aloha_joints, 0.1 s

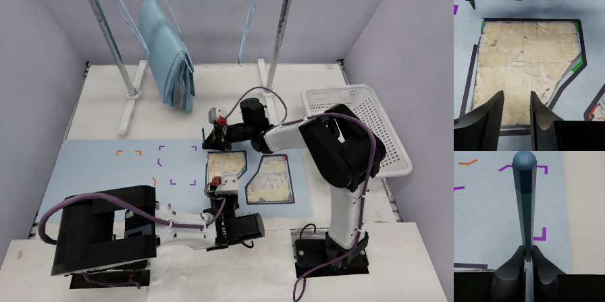R joints 31 123 62 32 -59 -26, 329 59 54, -7 97 -25, 100 7 0, 7. L joints -82 112 49 -2 -73 -66, 201 -1 37, 96 3 -27, 3 -100 2, 24. Camera -10 7 692, 44 -3 -90, -1 -100 3
[-1.423, 1.960, 0.849, -0.041, -1.278, -1.154, 0.26, 0.549, 2.149, 1.076, 0.565, -1.035, -0.450, 0.07]

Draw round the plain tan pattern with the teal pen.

[-1.433, 1.976, 0.823, -0.024, -1.288, -1.156, 0.26, 0.553, 2.144, 1.060, 0.595, -1.015, -0.435, 0.00]
